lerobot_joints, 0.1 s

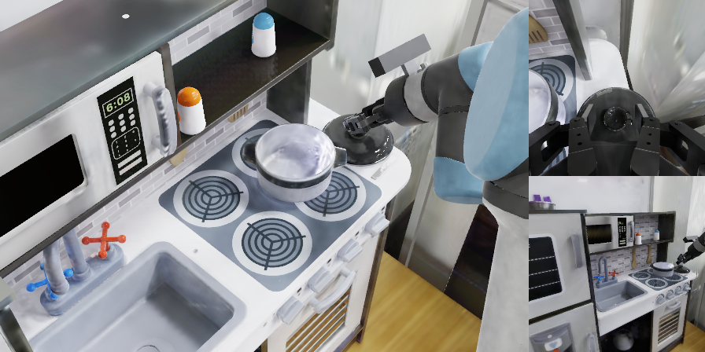R joints -239 -57 108 -173 -62 -37, 568 -447 63, 65 -15 -74, -23 -97 -1, 45. Camera 197 260 782, 43 -52 -74, -77 -63 0
{"j1.pos": -238.6, "j2.pos": -56.9, "j3.pos": 108.1, "j4.pos": -173.2, "j5.pos": -61.5, "j6.pos": -37.0, "grip.pos": 53}

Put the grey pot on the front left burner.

{"j1.pos": -238.7, "j2.pos": -58.3, "j3.pos": 108.1, "j4.pos": -171.9, "j5.pos": -61.5, "j6.pos": -37.1, "grip.pos": 53}
